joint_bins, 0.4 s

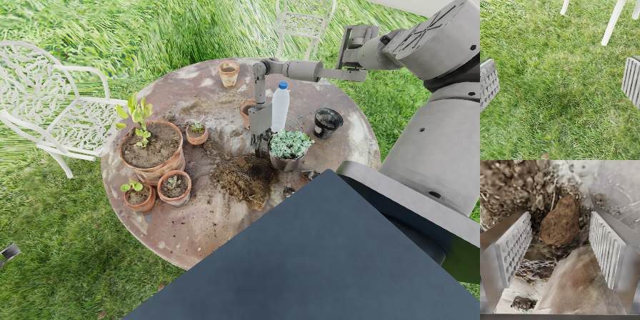R joints -61 56 59 -60 74 89 -2, 442 -452 30, -33 12 -94, 20 -96 -19, 42. L joints 75 104 -95 -78 10 43 -19, 601 450 40, 73 2 -68, 2 -100 -1, 81. Torso joints 154. Base. Head -36 54. Camera 47 -36 777, 45 -35 -82, -59 -81 1

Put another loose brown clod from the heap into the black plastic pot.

127 130 128 130 127 126 125 141 128 128 128 128 128 128 128 255 128 128 128 128 128 128
